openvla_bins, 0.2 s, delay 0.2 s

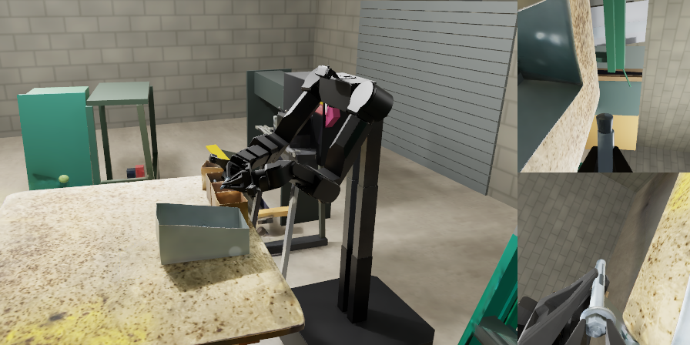R -100 21 1629, -18 34 -92, -42 82 38, 12. L -108 41 1571, -98 18 7, -20 -92 -33, 8. Camera 817, 0 -94 -34

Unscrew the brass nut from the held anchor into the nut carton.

129 128 131 131 122 145 0 128 128 129 128 128 128 0
